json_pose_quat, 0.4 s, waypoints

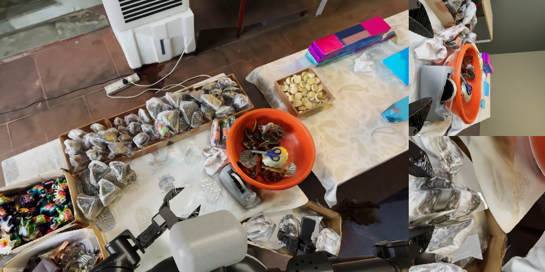R 186 -387 5, 41 -11 -91, -30 -95 -2, 69. L 341 30 178, 66 -74 -14, -75 -66 -6, 92. Camera 40 10 1389, 42 -3 -91, -5 -100 1
{"right": {"position": [0.186, -0.387, 0.005], "rotation": [0.021, 0.964, -0.151, 0.216], "gripper": 0.069}, "left": {"position": [0.341, 0.030, 0.178], "rotation": [0.249, 0.678, -0.331, 0.607], "gripper": 0.092}}

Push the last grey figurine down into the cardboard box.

{"right": {"position": [0.192, -0.392, -0.024], "rotation": [0.135, 0.936, -0.085, 0.314], "gripper": 0.028}}
